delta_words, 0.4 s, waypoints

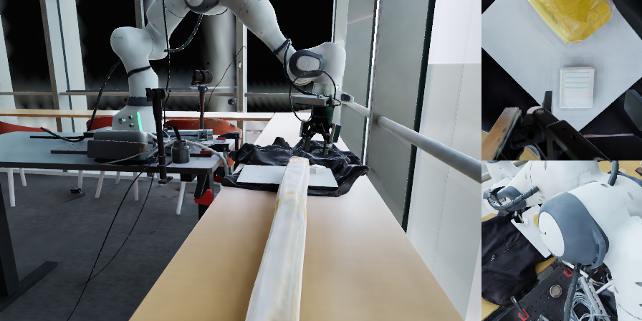R 247 239 1086, -16 98 -13, -63 -1 77, 73. Camera 325, 0 24 97, 100 0 0

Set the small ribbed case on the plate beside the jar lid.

R right 3 down 38 near 6 tipnear 1 tipleft 1
